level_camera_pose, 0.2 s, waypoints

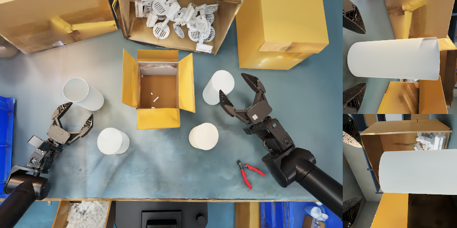R 223 643 222, -61 -5 79, -79 0 -61, 92. L -319 827 163, 50 14 85, 86 1 -51, 92. Camera 871, 4 99 16, 100 -5 0
R556661306439495579421500439092 L420707291550514585586501449092

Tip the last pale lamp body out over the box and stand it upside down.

L425708298550513585586501449092
